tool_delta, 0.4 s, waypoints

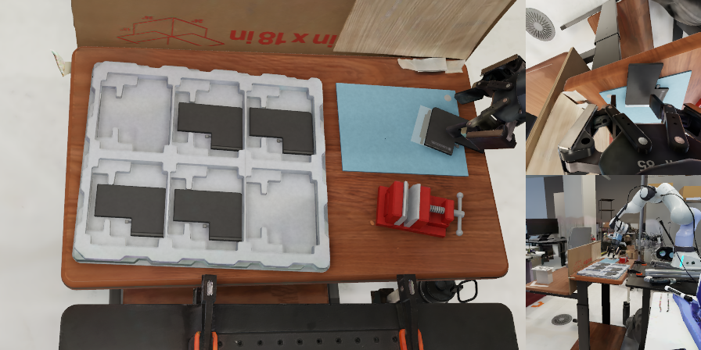R 429 825 478, -48 86 16, -32 -1 -95, 57. Camera 851, 15 91 40, 99 -16 0

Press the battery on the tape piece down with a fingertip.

R519513480499497498501
